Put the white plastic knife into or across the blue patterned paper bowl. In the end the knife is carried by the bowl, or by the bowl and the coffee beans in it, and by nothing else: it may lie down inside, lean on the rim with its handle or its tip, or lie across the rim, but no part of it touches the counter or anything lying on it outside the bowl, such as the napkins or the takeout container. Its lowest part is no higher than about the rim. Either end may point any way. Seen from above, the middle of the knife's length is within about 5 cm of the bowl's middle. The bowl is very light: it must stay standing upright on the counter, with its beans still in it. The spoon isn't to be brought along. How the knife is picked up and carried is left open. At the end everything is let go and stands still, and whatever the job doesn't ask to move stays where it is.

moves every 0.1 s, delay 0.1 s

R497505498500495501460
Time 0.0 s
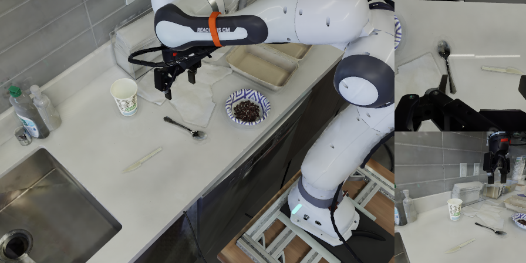C558 R493736430507597477430489429088e588647383

R493510496501491501460
R487519493502484503460
R483525492503479503460
R482529491503475504466
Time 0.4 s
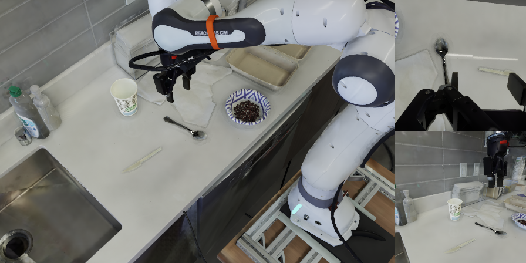C558 R490740428508597479439487421056e586647384

R481531492504474504476
R481531493504473504485
R482530493504473504495
R482529493504473504500
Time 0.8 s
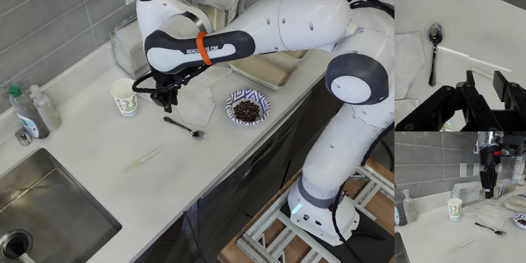C558 R484749424509598483462488408032e582648386

R481529493504473504500
R481529493504473504500
R481529493504473504500
R481529493504473505500
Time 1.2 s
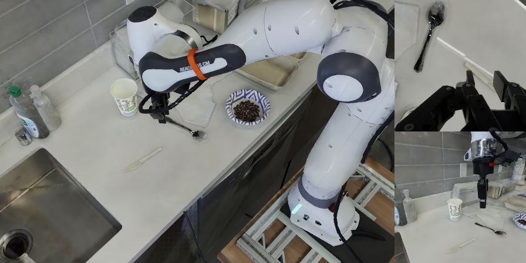C558 R478757421509599488488489401032e577648387

R481529493503472505500
R481529493503472505500
R481529493504473504500
R482530493504473504500
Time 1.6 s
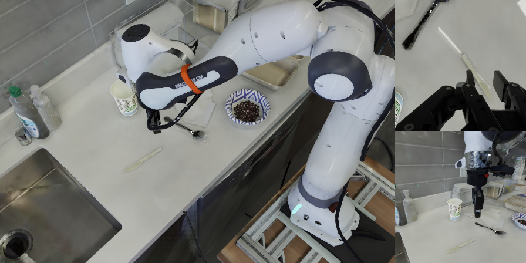C558 R473766418506600493515492401032e572650389

R482531493504473504500
R484532494504473505500
R485533495503473505500
R488532497503474504500
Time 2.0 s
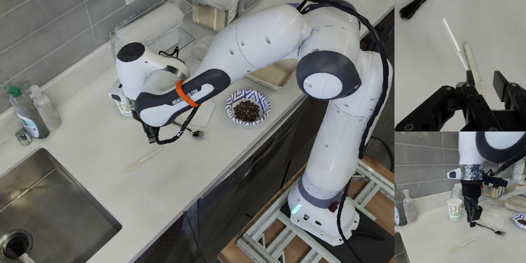C558 R468775416504600497540496409032e567652392

R490529498503477504500
R492524499503481503500
R494516499502487503500
R496513500502492502500
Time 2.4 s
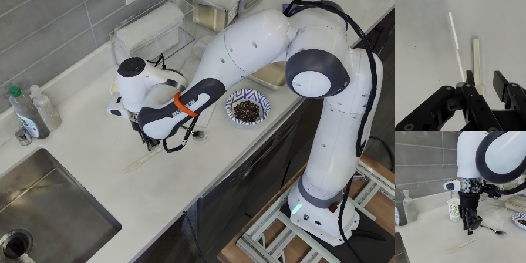C558 R466784415501600499557498418032e563654394

R497510500501495502500
R498510501501497501500
R498510500501497501500
R498510501
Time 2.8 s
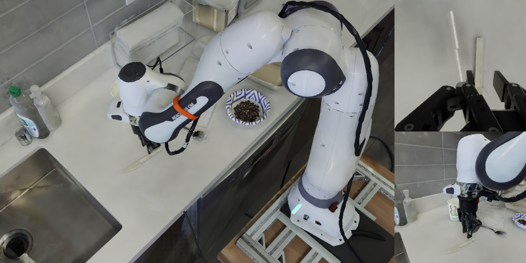C558 R465787415501600499559498419032e561654395

R498510501
R498510501
R498507501
R499504501
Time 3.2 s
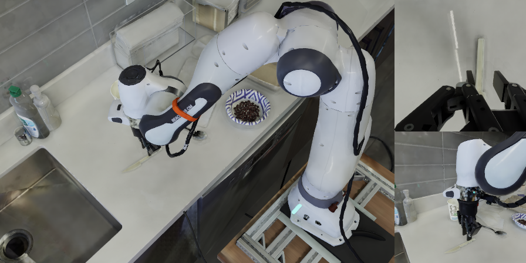C558 R465789414501600499560498420032e559655395

R499501501
R499500502
R499500502
R499500502
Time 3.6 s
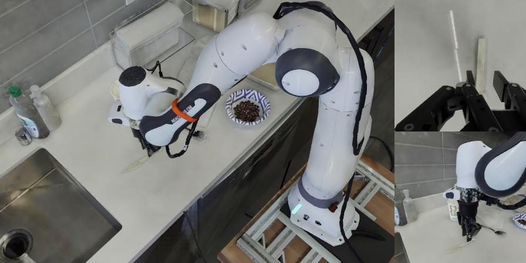C558 R465790414501600499560499420032e559656396

hold
hold
hold
hold
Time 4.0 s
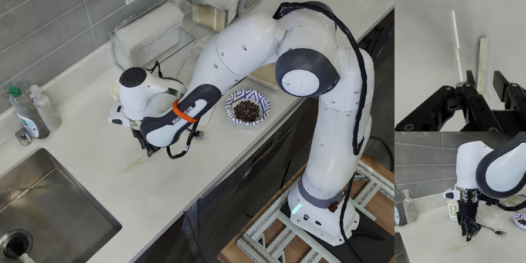C558 R465790415500600500561500421032e559656396

hold
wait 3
R500502499
R500505499
R500506499
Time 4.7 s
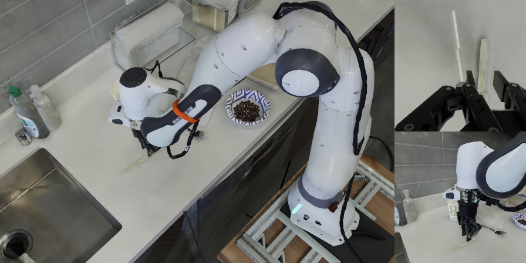C558 R465790415500600500561500421032e559656396

R500508499501501500500
R499510499
R498510499
R498510499
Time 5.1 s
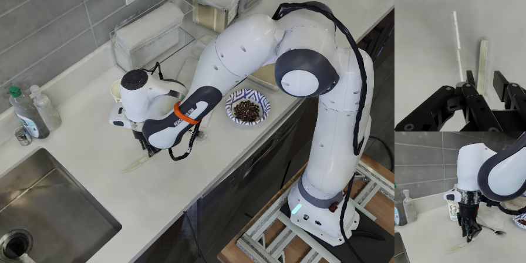C558 R465792415500600501562501421032e558656396

R498511499
R498511500
R498511500
R498511499
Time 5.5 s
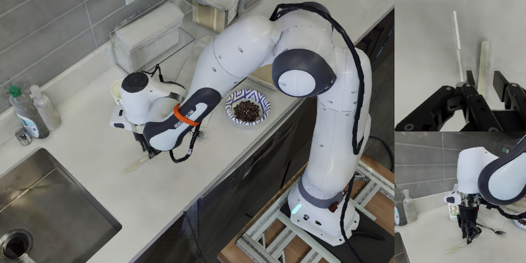C558 R465794415500600501562501421032e557657396

R497510499
R497510499
R497510499
R498511500
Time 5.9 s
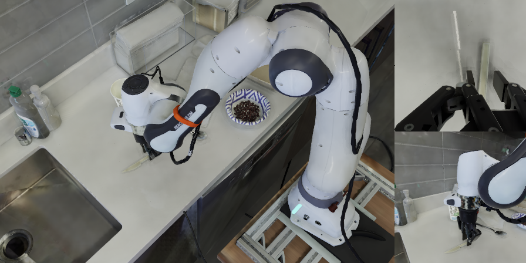C558 R465796415500600501562501421032e556657397

R498511500
R498511500
R498512499
R500500500500500500500
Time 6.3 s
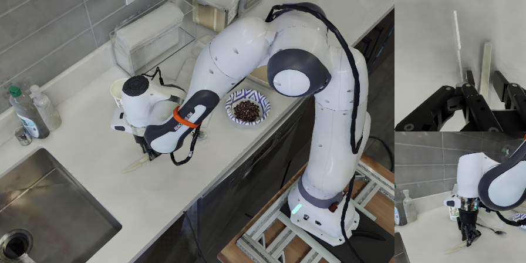C558 R465797415499600501562501421032e555658397

hold
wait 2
R500500500500500500468
R500501500500500500468
R500501500500500500471
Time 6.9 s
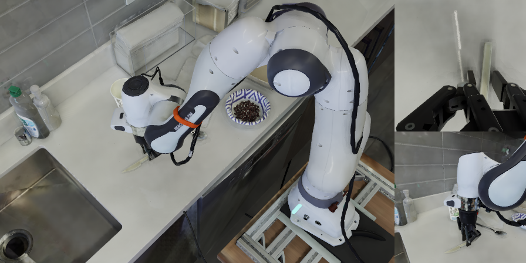C558 R465797415499600501562502422019e556658397

R500501500500500500481
R500501500500500500489
R500501500500500500489
R500500500500500500489
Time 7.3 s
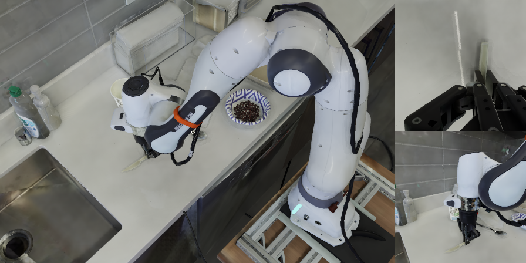C558 R465797415499600502562502422010e556658397

hold
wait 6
R500486500
R500473501
R516460508500501499490
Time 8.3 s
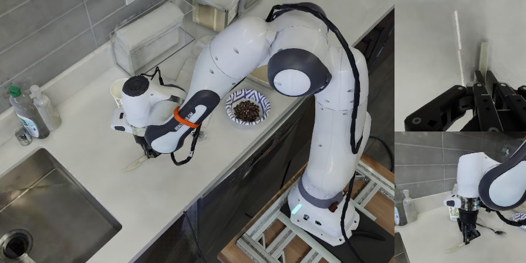C558 R465796415499600502562502422010e558657397

R534451514500503498490
R546455517500505497490
R553462516500506496490
R554470514500506496490
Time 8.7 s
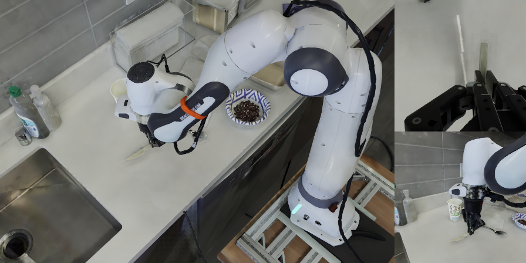C558 R473785421500600504559503419010e566653393

R541479507499504497490
R540483507499505497490
R541484508499506496490
R546484512499507496490
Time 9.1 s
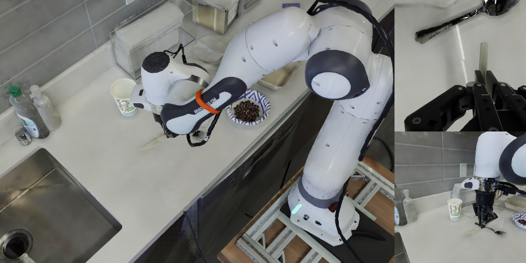C558 R484781426504600506555503416010e574649389

R536485508498505497490
R537486509498505497490
R540487509498506497490
R545487512499507497490
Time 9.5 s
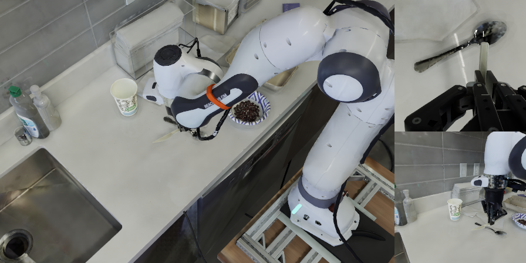C558 R494779430507600506549502413010e580648386

R535488508499505498490
R537488509499505498490
R540489510499505497490
R546490514499506496490
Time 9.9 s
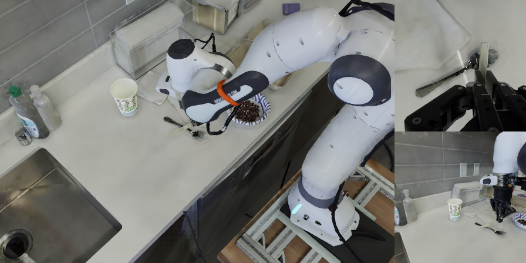C558 R505778434510599506543501410010e586647384

R536490511500504497490
R537490512500504497490
R539490512500504497490
R545490515500505496490
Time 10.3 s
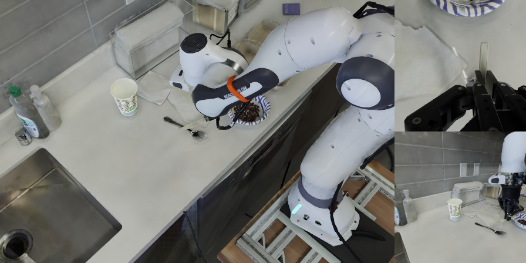C558 R515778439513599506538501407010e590647381

R535490511500504497490
R537491512500504497490
R539492512500504497490
R545492515500505497490
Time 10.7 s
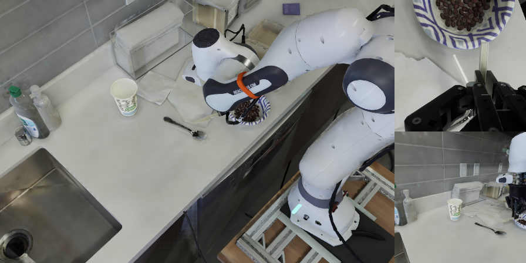C558 R526777444516598507533501405010e594647379

R535492511500504498490
R536493511500504498490
R538493512500504497490
R544494515500505496490
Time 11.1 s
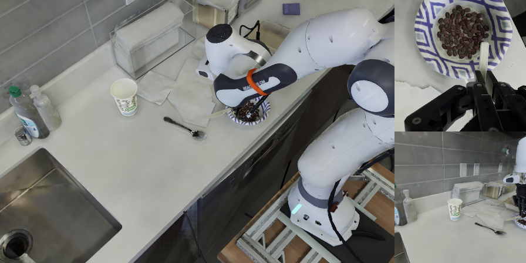C558 R536777449519598507527502404010e597647377

R534494511500504497490
R533495511500504498490
R532495510500504498490
R533496511500504498490
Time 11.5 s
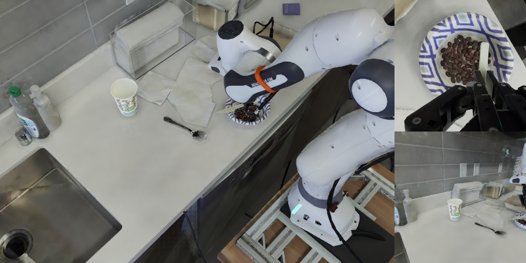C558 R546778453522597507522502403010e598647375

R530496510499504498490
R525495508499503499490
R520495506499502499490
R517495505500502499490
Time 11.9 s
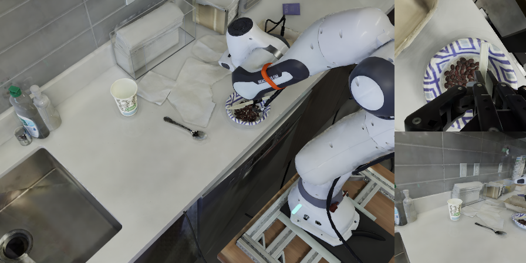C558 R554779456524597506518502402010e599647375

R514495504
R513495504
R512495504500501500490
R511495504
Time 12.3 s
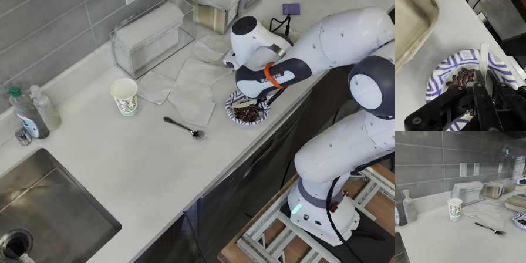C558 R558779457526596506516502401010e599647375

R510495504500501500490
R508495503
R505495502
R503495501
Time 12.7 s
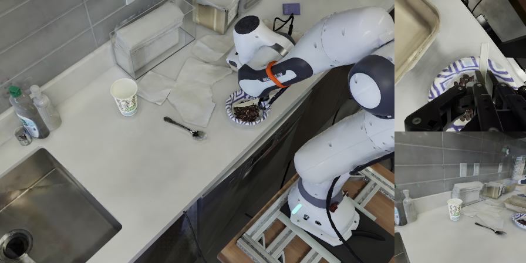C558 R560779458526596506515502401010e599647375

R502495500
R502495500
R502495500
R502495500
R501496499
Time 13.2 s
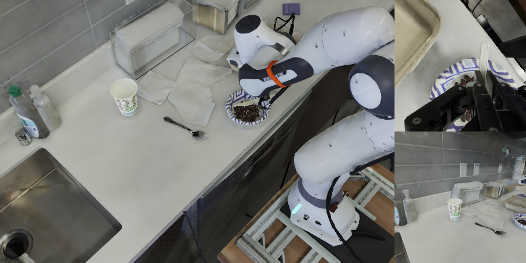C558 R560778459526596507515503401010e599647374

R501497498
R500499498
R500500498
R499500498
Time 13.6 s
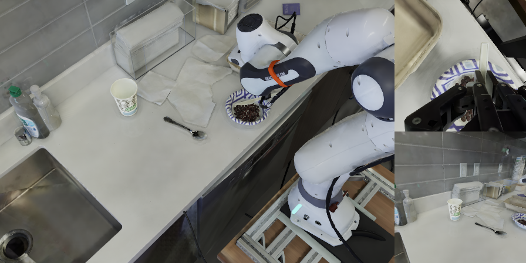C558 R561778459525596507515503401010e600647373

R499500499
hold
hold
hold
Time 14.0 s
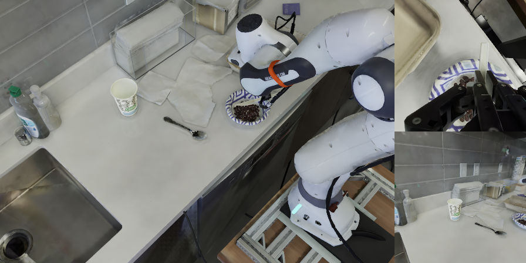C558 R560778458526596506516502401010e600647374

hold
R499509502
R499518504499500500490
R500524506
R499528508
R498525508
